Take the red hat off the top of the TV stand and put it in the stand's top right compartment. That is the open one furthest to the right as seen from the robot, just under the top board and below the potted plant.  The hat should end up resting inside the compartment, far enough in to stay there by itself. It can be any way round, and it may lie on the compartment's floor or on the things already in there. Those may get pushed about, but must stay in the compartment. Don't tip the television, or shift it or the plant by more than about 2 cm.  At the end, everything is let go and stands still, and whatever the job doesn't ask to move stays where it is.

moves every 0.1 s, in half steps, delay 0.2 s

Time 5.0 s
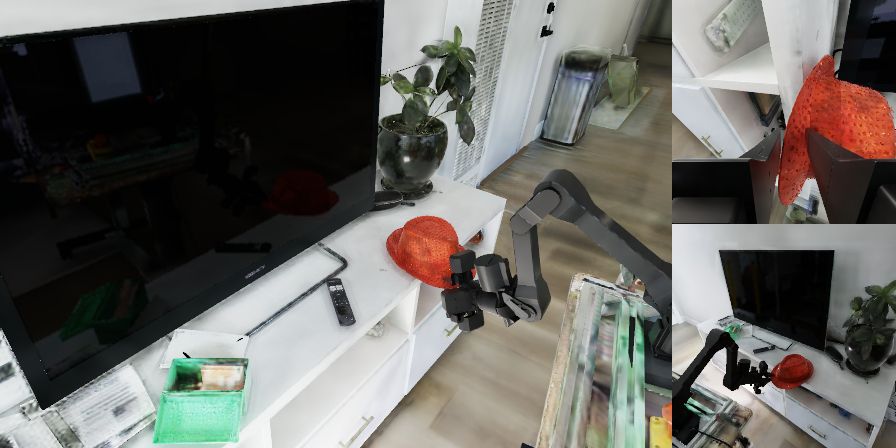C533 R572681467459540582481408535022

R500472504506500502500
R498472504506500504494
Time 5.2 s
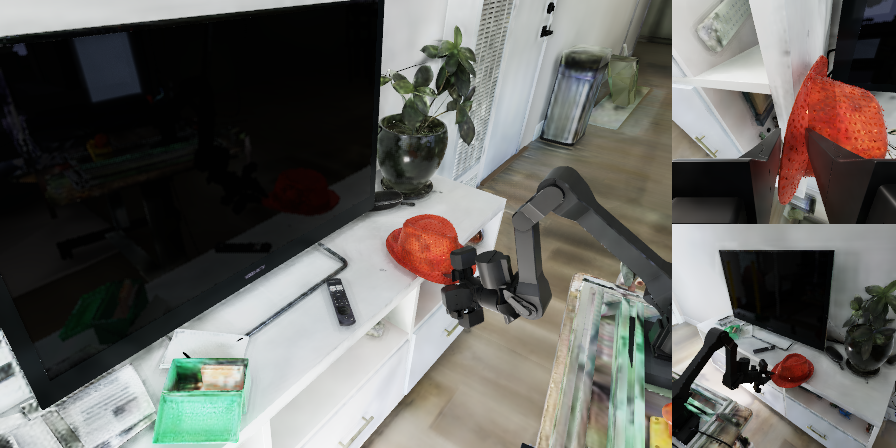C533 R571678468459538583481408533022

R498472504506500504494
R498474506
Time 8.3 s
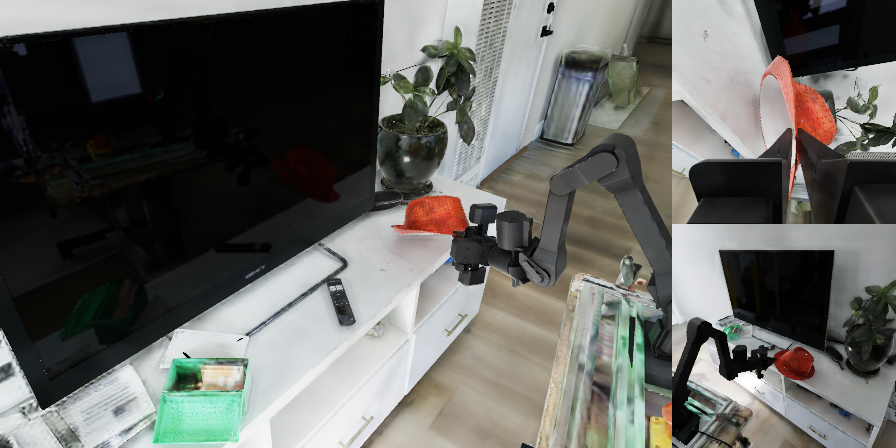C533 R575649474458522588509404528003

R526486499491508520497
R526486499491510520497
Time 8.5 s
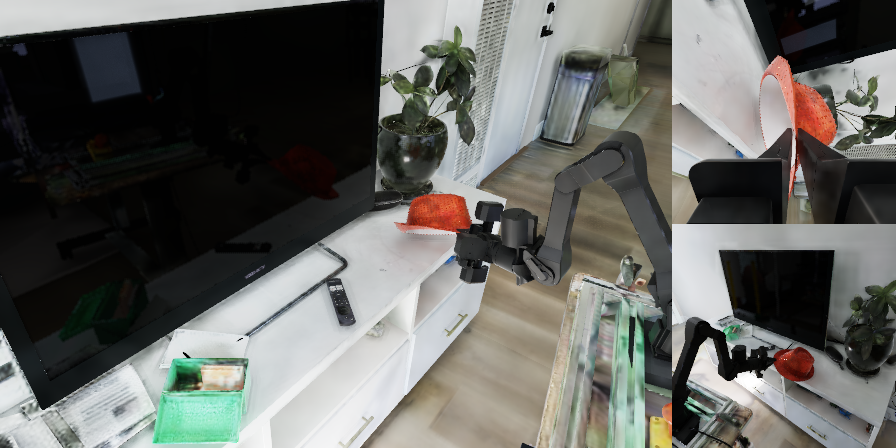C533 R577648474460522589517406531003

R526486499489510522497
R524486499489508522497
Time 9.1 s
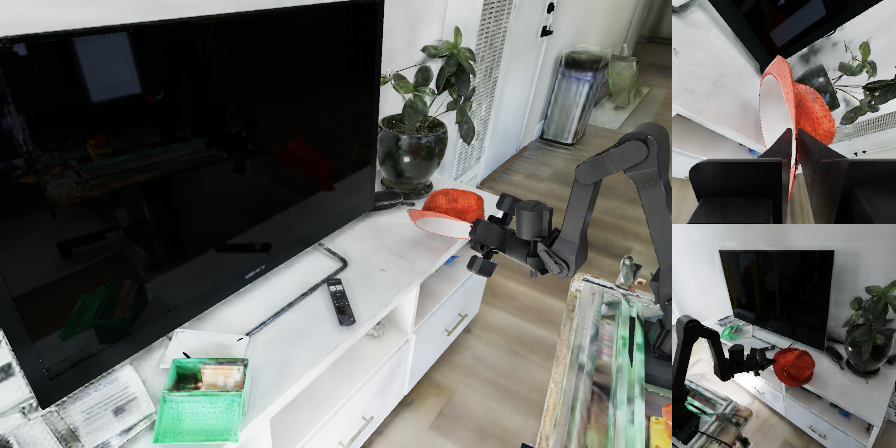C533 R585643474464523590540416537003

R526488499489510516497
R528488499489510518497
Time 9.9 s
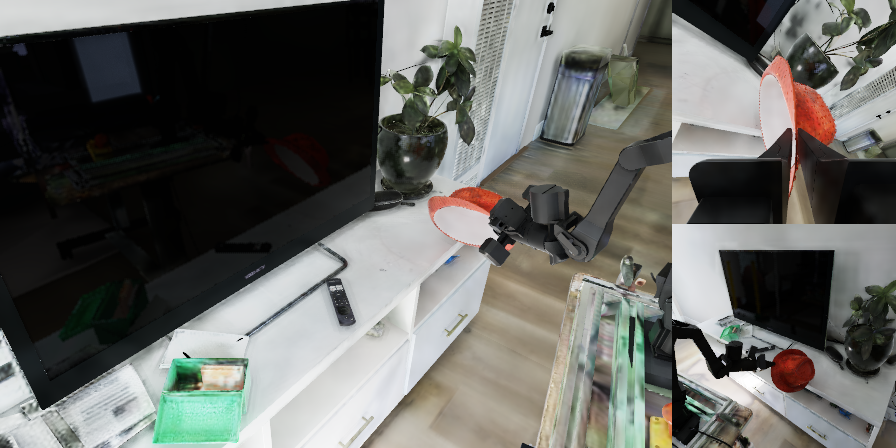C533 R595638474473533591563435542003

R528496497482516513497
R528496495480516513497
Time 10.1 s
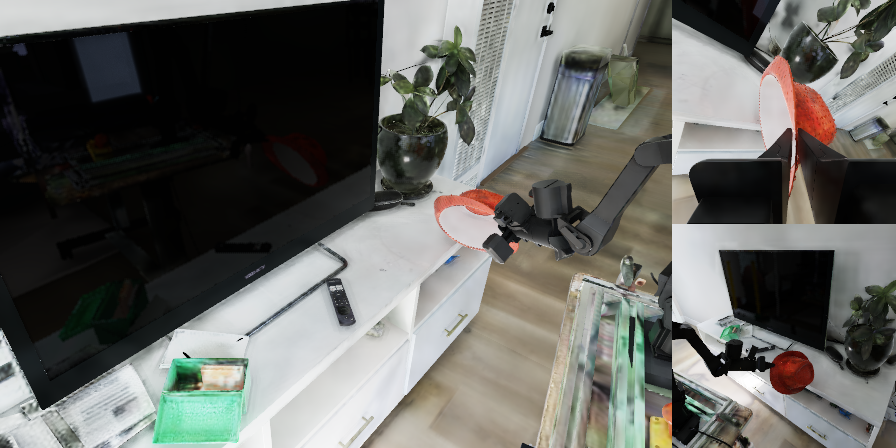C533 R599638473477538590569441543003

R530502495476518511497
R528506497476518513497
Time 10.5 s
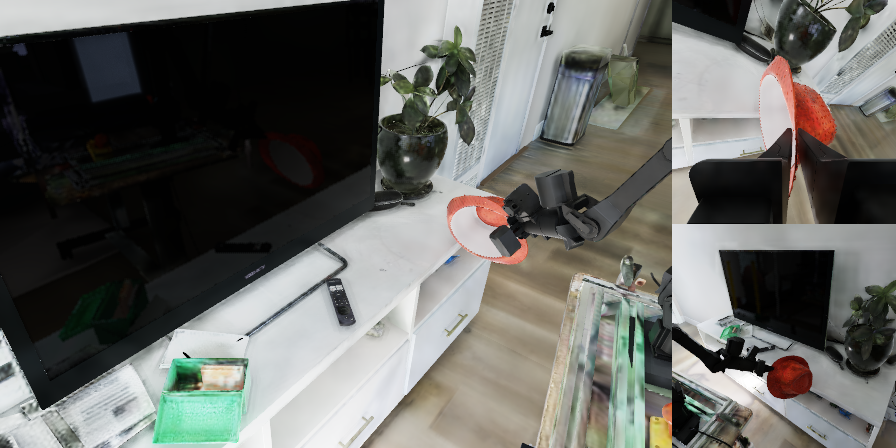C533 R604638472484549586578453541003

R520520501474524513497
R518522501474524515497
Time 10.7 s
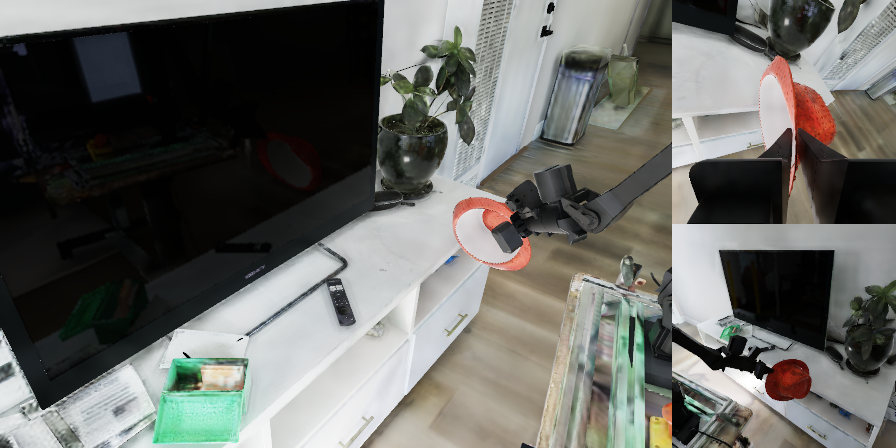C533 R606639472487554583582459539003

R512524504474524515497
R508526506476524515497
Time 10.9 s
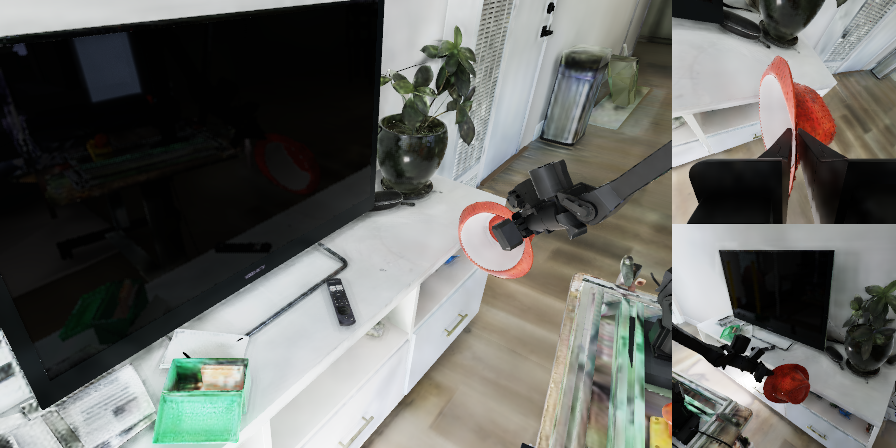C533 R609641473493562578588468534003

R506528508478524515497
R506528506478524515497
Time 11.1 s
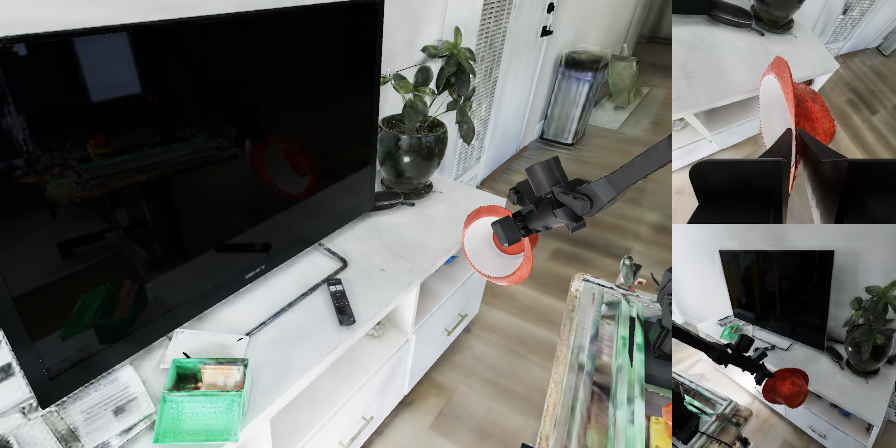C533 R610644473496569573592475529003

R504528508481524517497
R498528508483522519497
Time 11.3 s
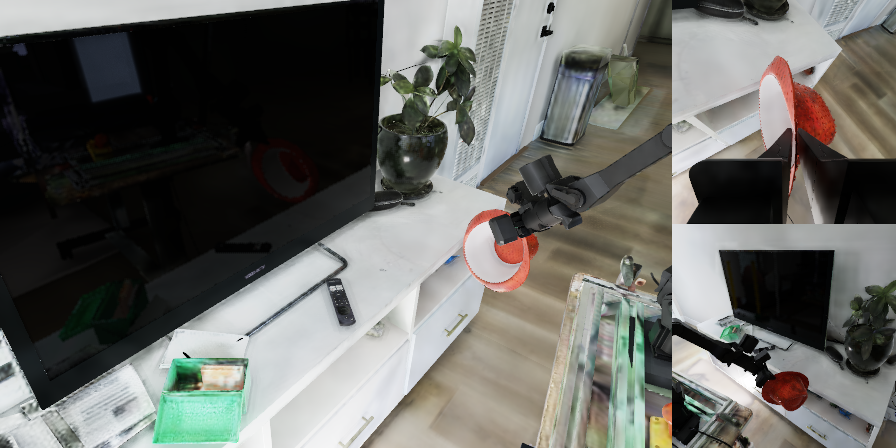C533 R610646474498574568596482522003

R498528510485522519497
R498528512485522517497
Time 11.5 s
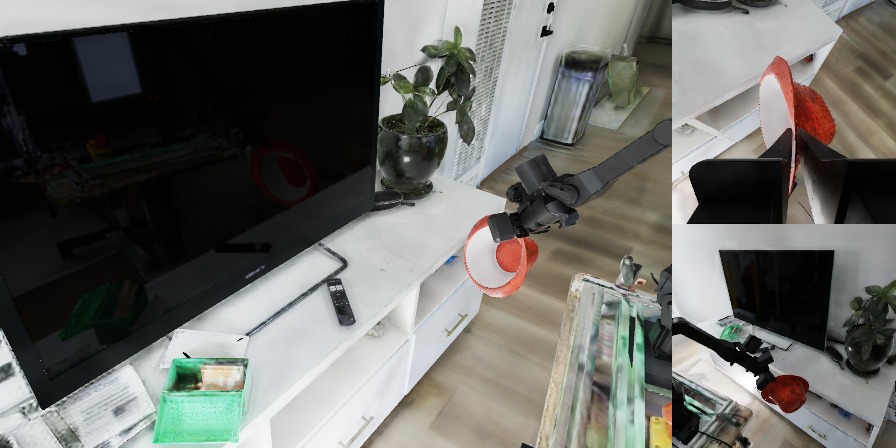C533 R610649474499577563598489515003

R496530510485522517497
R496528510485522517497
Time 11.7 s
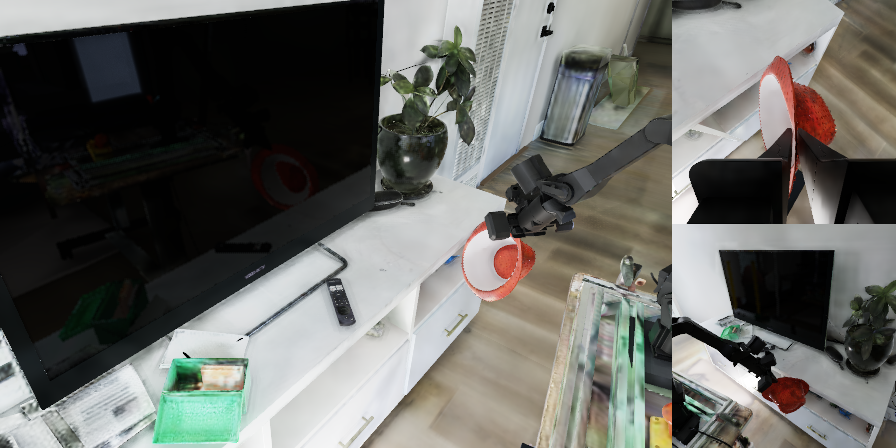C533 R610652476499581559600495508003

R496528510487522516497
R494526510489522516497
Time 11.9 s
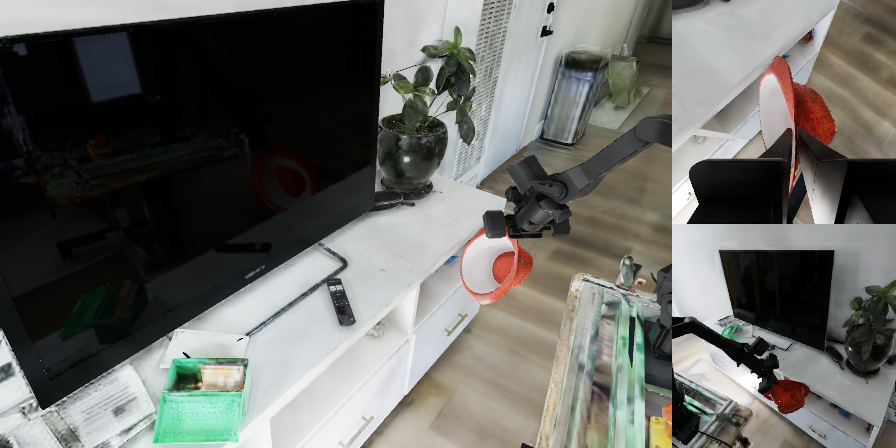C533 R610655477499584555600501500003

R494526510488522514497
R494526510488522514497
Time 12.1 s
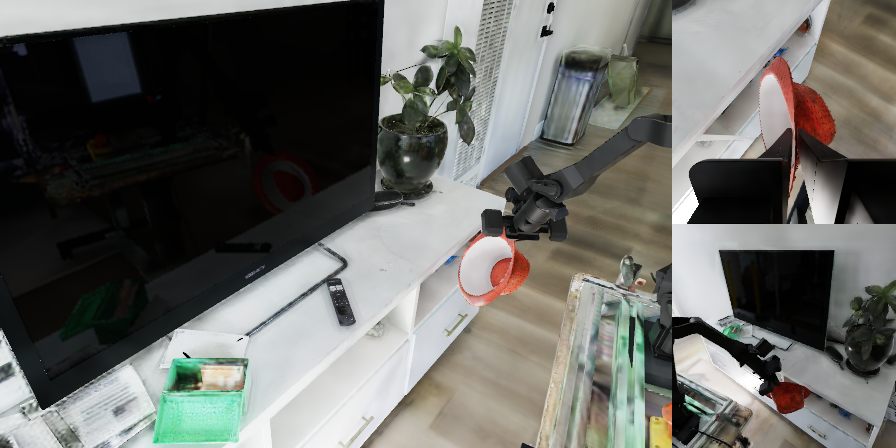C533 R610657477499585552600505494003

R494526510490522514497
R494528512493522516497
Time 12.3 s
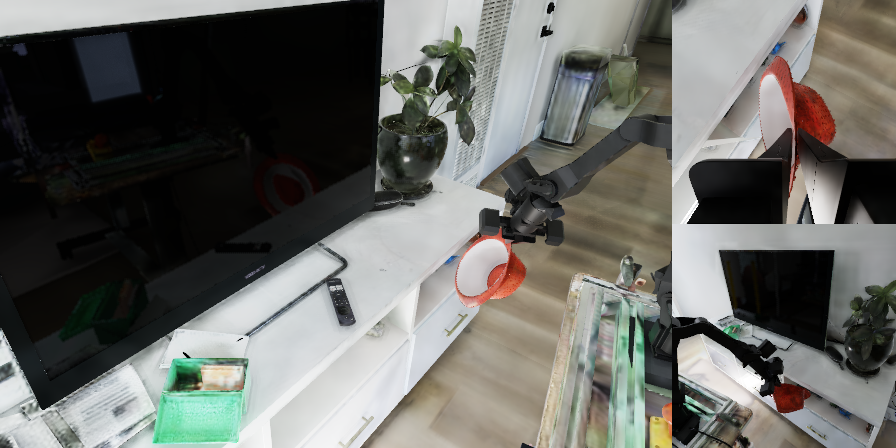C533 R609660479498588548598511484003

R494528512492522514497
R494526514492522514497
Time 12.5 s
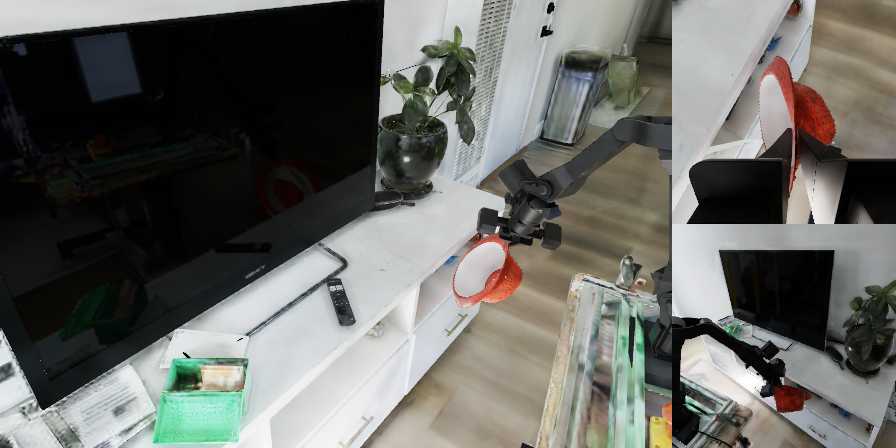C533 R608663480498589546596515476003

R492524514492522514497
R492526512496520514497
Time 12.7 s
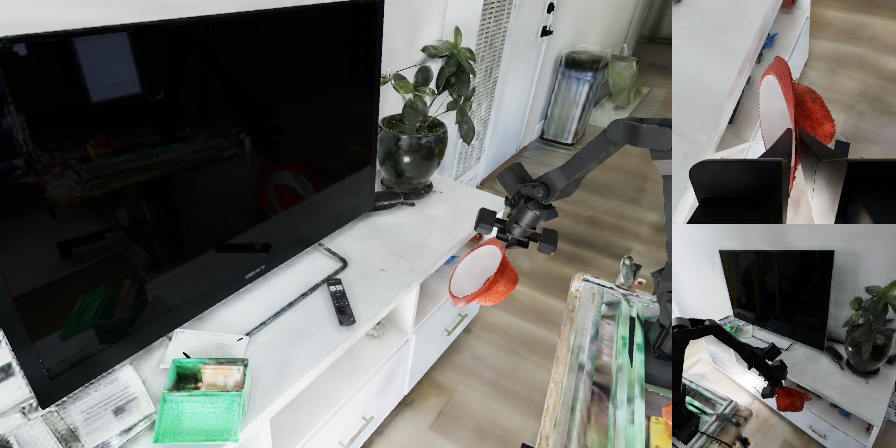C533 R608665481497589545593519468003

R492526514498520514497
R492524514498518514497
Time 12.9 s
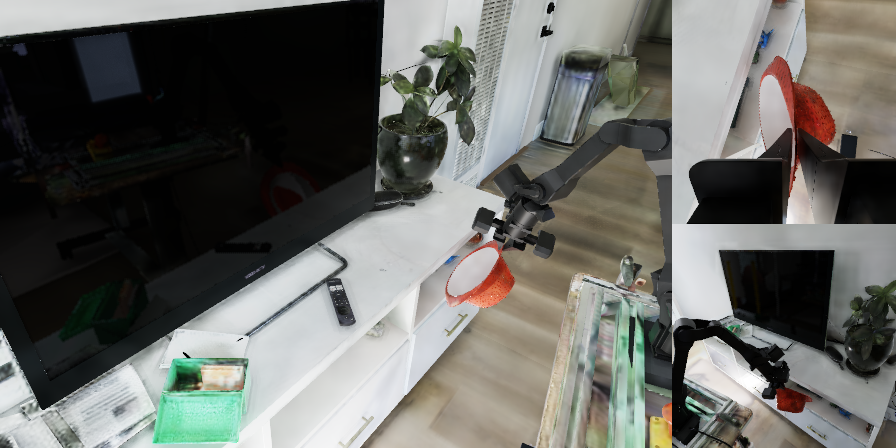C533 R607668482496590543589523461003

R490524512498516514497
R490526514500516512497
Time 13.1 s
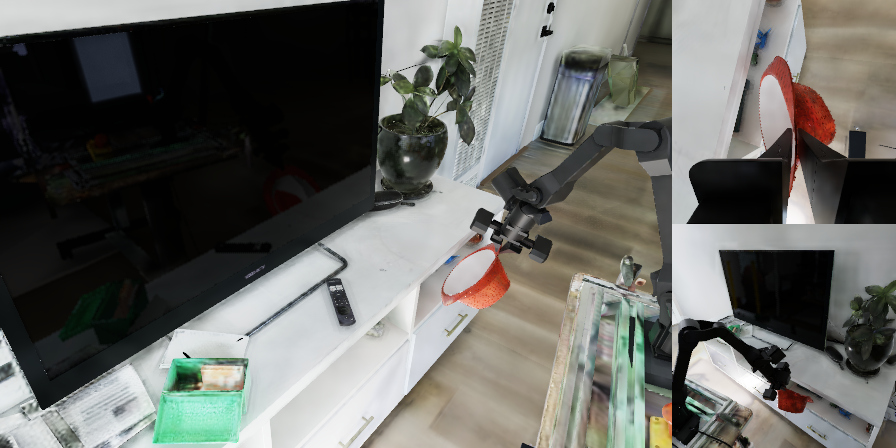C533 R607670483495590543586526457003

R491524516502516512497
R492524514502514514497
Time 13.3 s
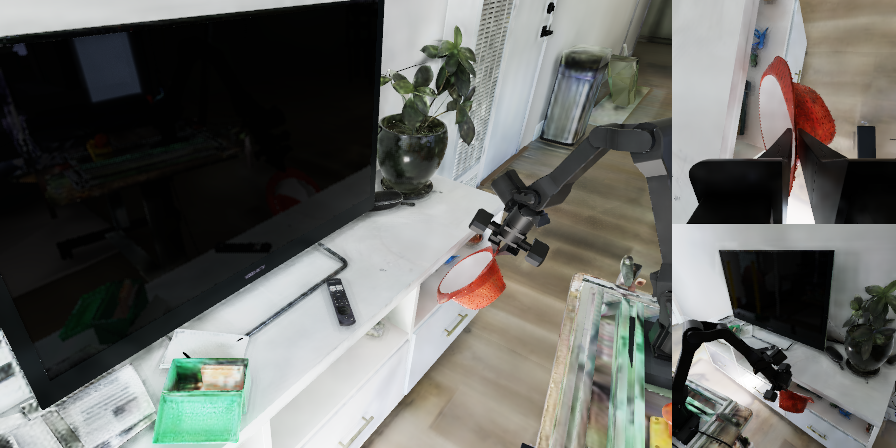C533 R606673485493590544581531451003

R492524514502514514497
R493524516502514514497
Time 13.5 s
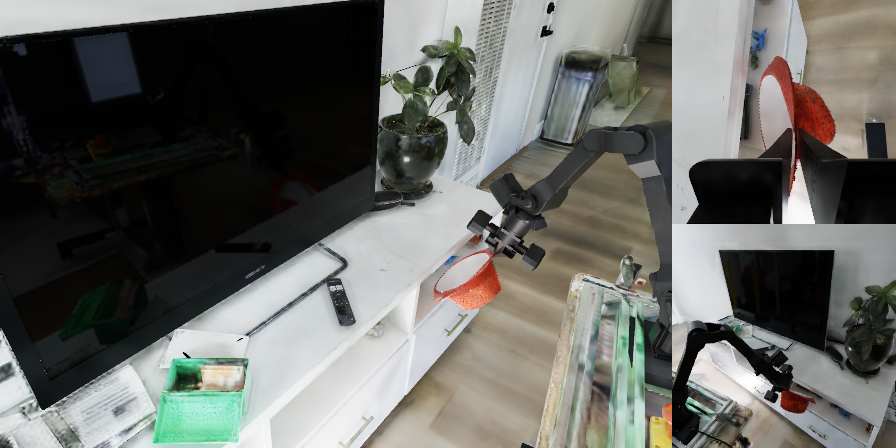C533 R605675487492589545577534447003

R490524514504512514497
R490524514506510512497
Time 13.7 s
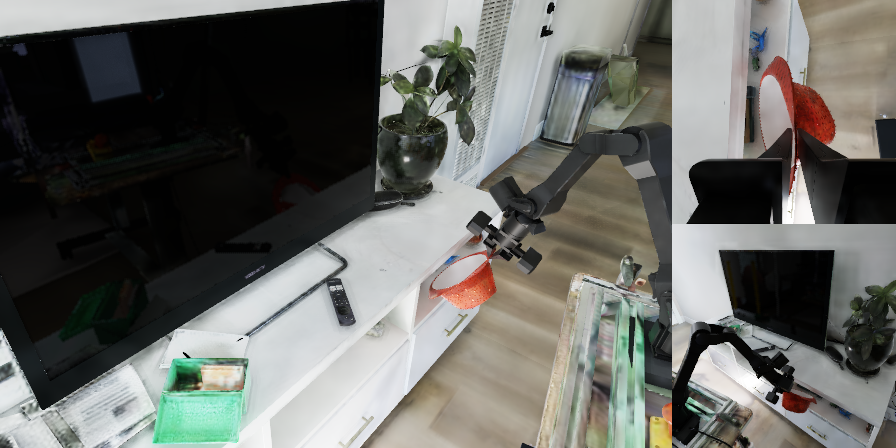C533 R604678488490588546573538443003

R490524514506506512497
R491524516504506512497
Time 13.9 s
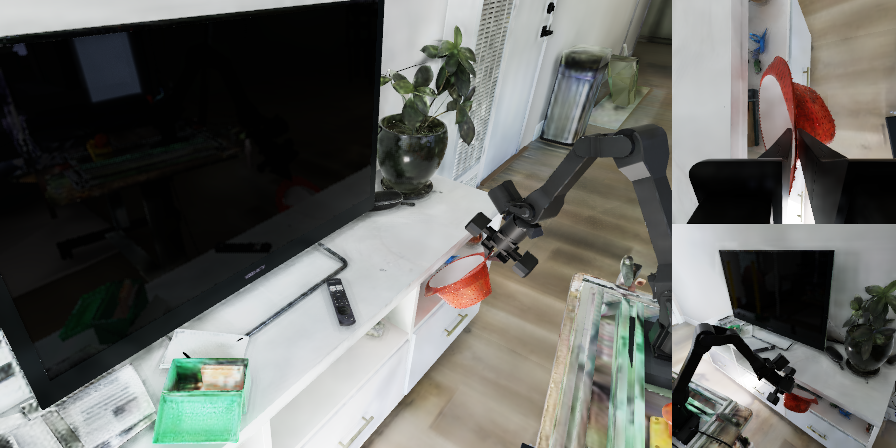C533 R603680490487586549569543442003

R493524516504506512497
R491524516506504514497
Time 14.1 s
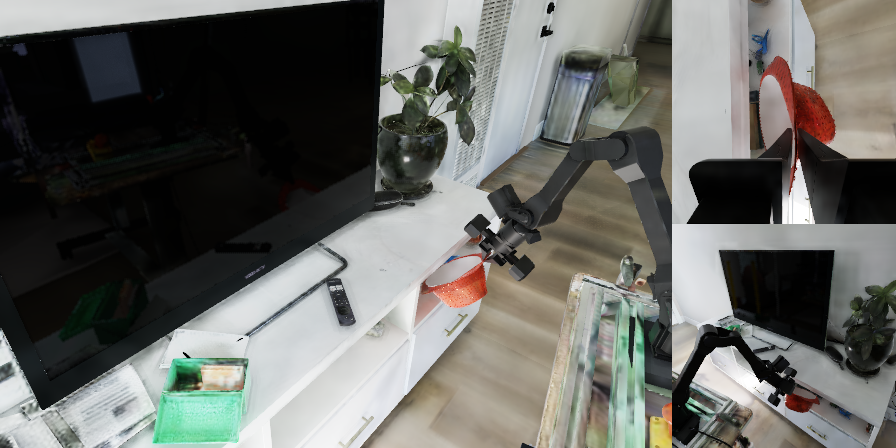C533 R602683491485585551566547442003

R491524516508502514497
R489522516510500514497
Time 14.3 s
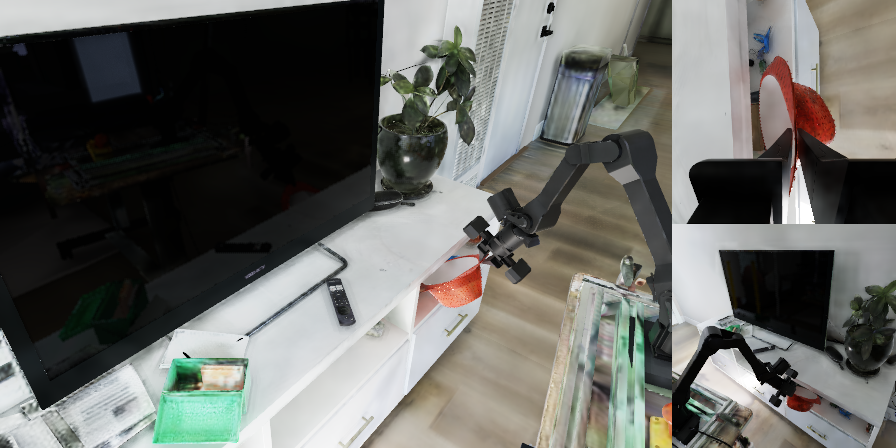C533 R601684492483584552564550441003

R490524514508500510497
R491522516508500512497
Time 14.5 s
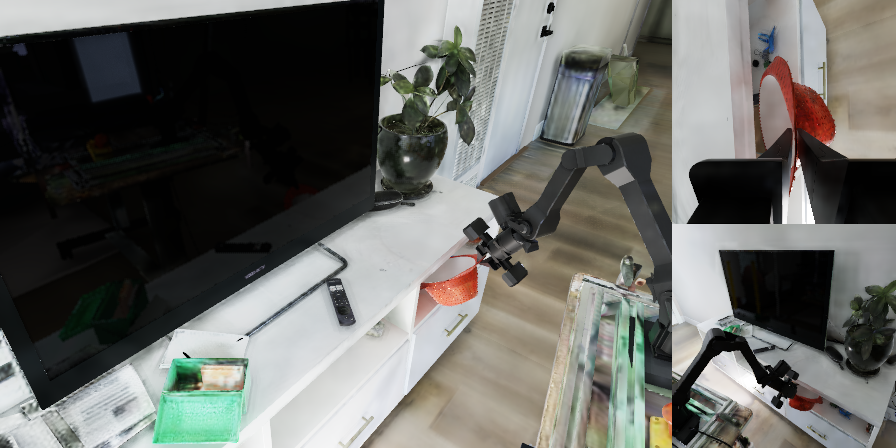C533 R600687495478580556560556443003

R489522518510498512497
R489520520510498514497
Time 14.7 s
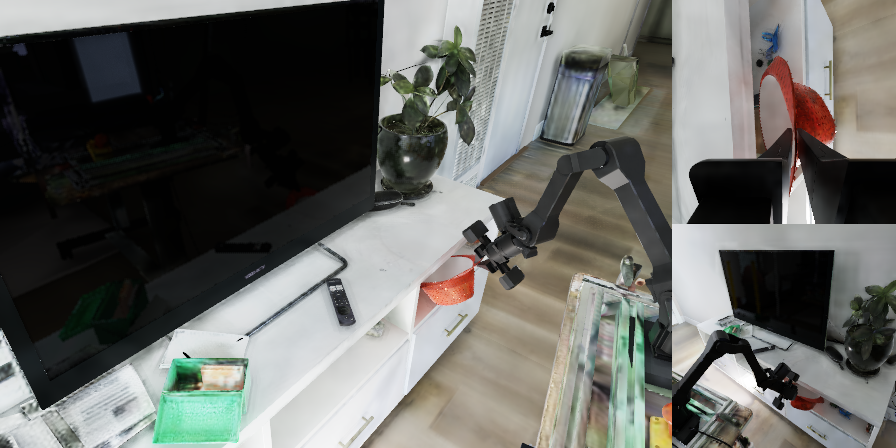C533 R599690496476578558558559445003

R489520516510498512497
R489518516510498512497
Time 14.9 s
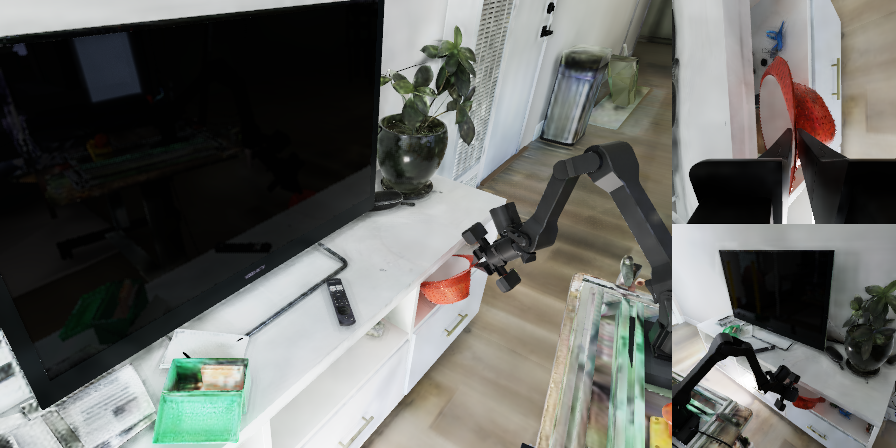C533 R598692498472574561556564448003

R487520518510496512497
R489520520510496512497
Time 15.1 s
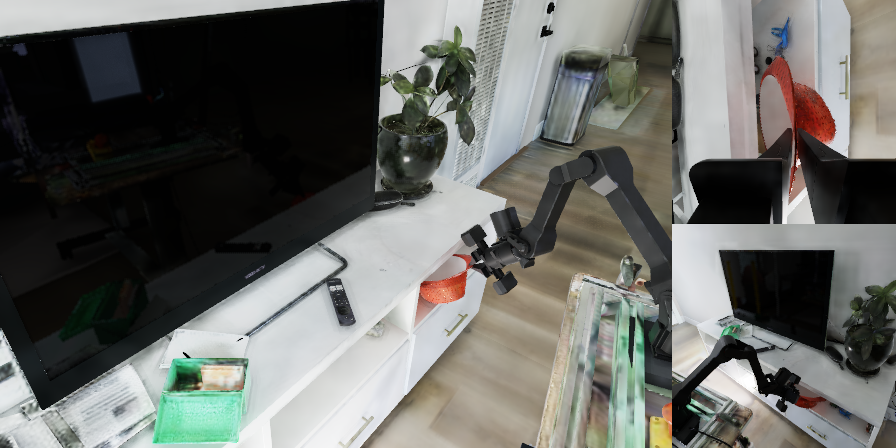C533 R597694499469571563554568450003

R489518518508496512497
R489520516508496512497
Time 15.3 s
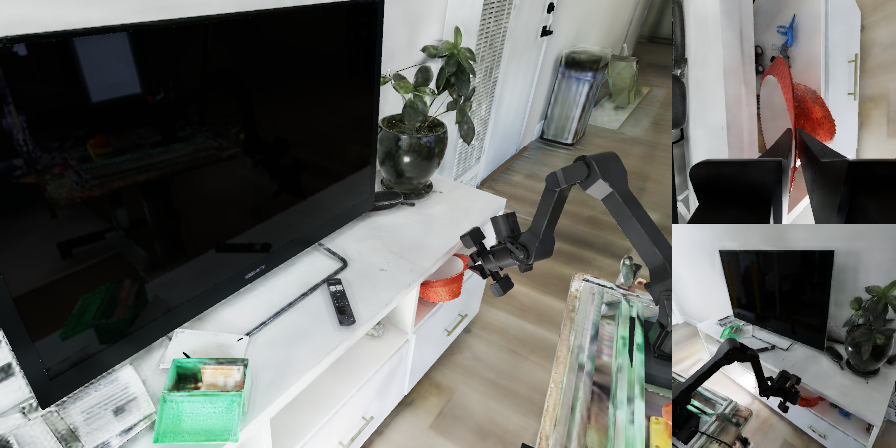C533 R596696501465567565552572453003

R487520518508496512497
R487520518508496512497
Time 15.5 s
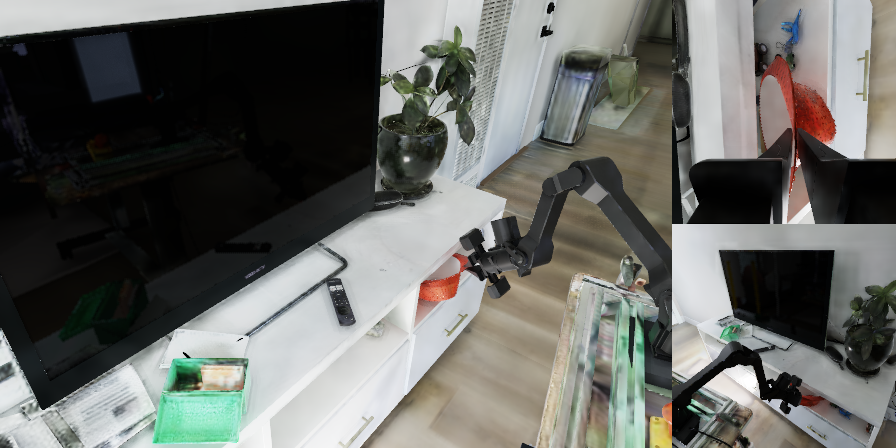C533 R595698503461564566549575456003

R487518518508496512497
R489518516508498510497
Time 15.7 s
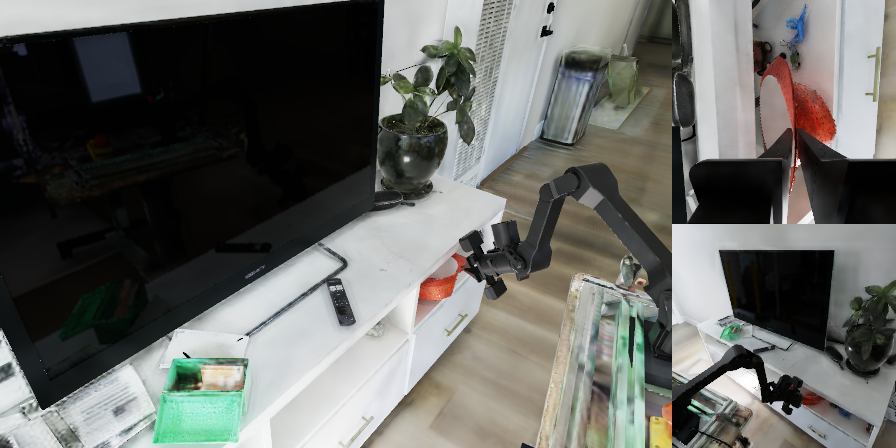C533 R593700505458560568547578459002

R490516514506498510497
R490512512506498508497
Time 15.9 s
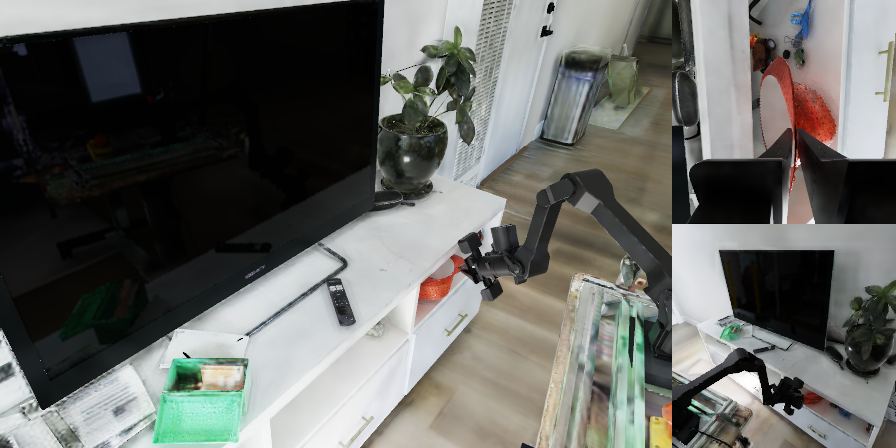C533 R592702507455557569544581462002

R494514510504498508497
R492512510504498506497
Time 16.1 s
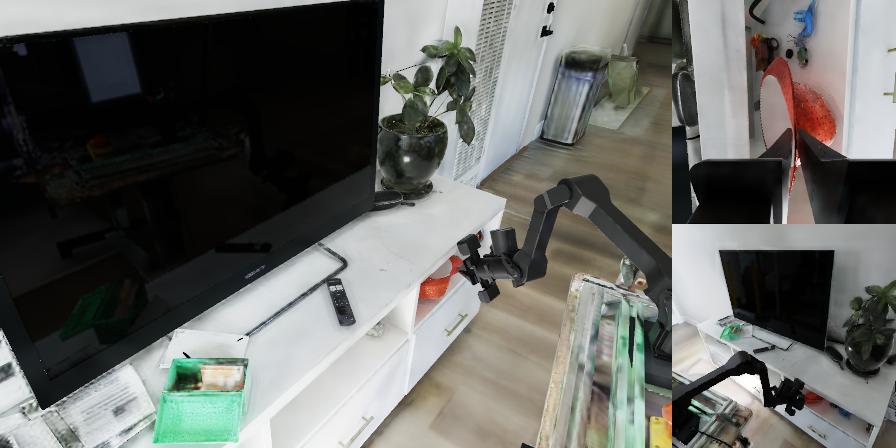C533 R591703508453554570542583464002

R492510510504498506497
R494508506
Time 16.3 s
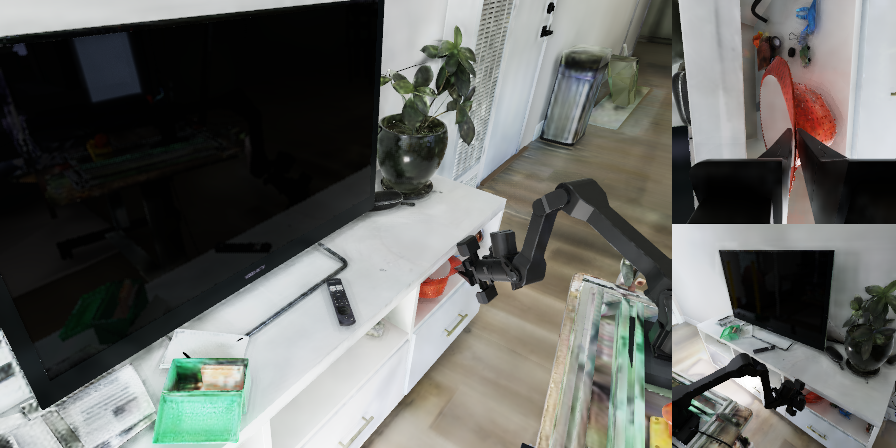C533 R591705509452552570540585465002

R494506504502498504497
R496510504502498504497
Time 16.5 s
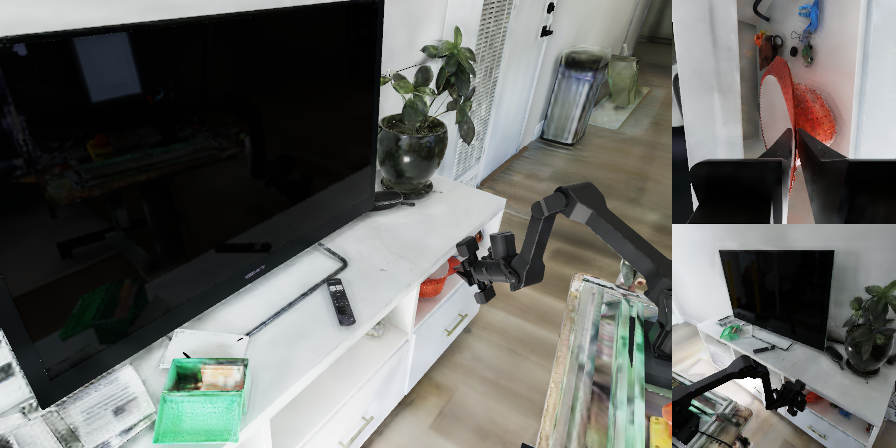C533 R590705510451550571539586466002

R496508508502498506497
R494506506
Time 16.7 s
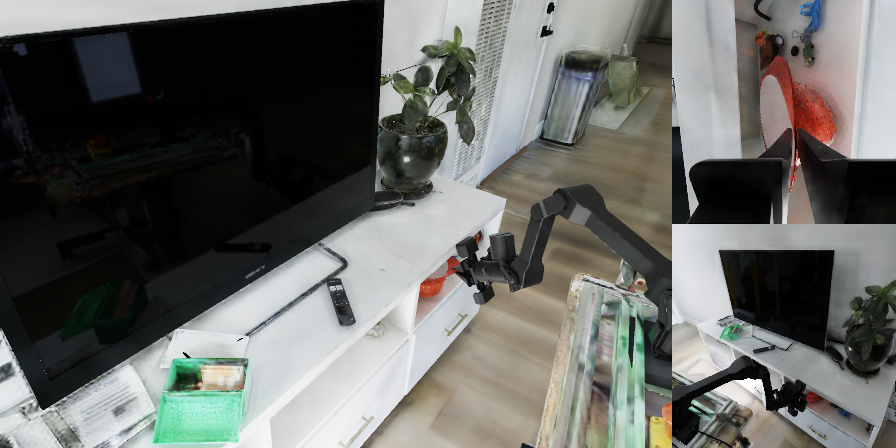C533 R590706511450549571538586467002

R494508504502498504497
R496506506
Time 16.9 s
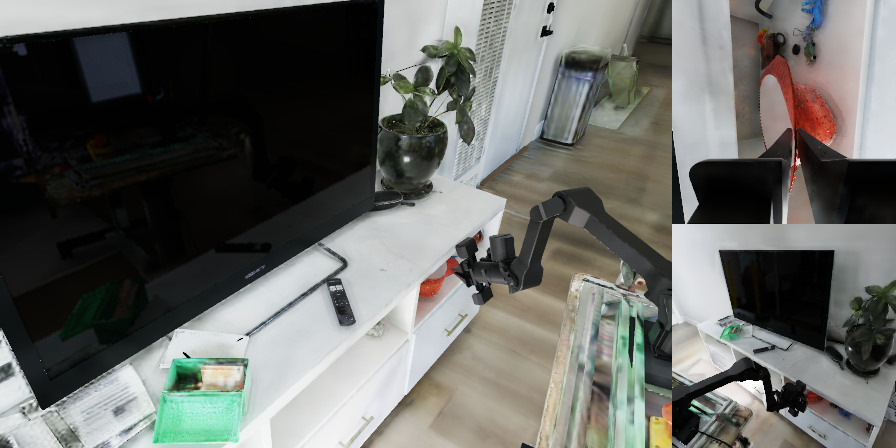C533 R590707511448548571537587468002

R496508504502498504497
R496506504
